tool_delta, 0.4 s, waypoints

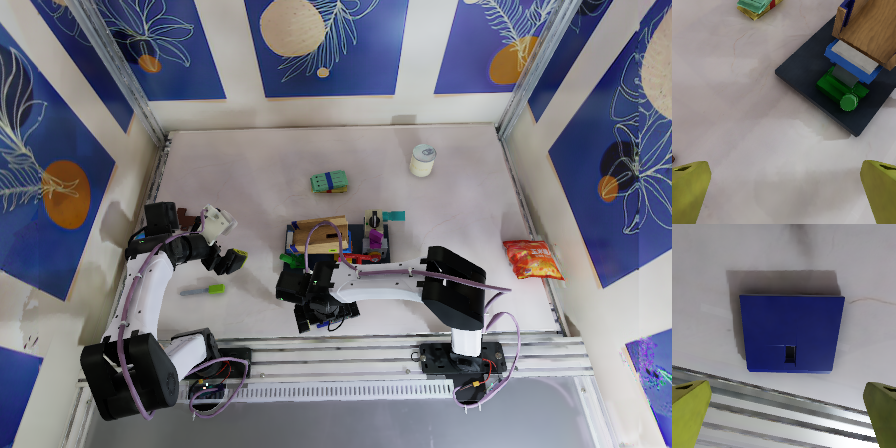R -39 908 263, -2 100 3, 96 1 30, 92. L -273 806 424, 54 69 48, 67 0 -74, 92. Camera 949, -2 86 51, 100 2 0

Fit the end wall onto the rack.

R502503528499500500501 L500500500500500500501
